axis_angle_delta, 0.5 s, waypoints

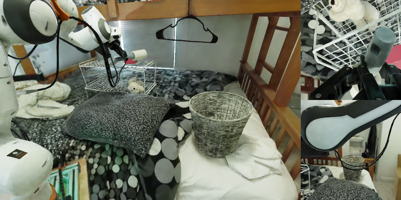R 471 611 397, 50 33 -80, -29 93 21, 24. Camera 247 -357 623, 32 81 -49, 92 -40 -5

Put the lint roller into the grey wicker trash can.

position: 2.7 -16.4 3.9; rotation: 0.39 0.43 -0.81 33.3; gripper: 0.0
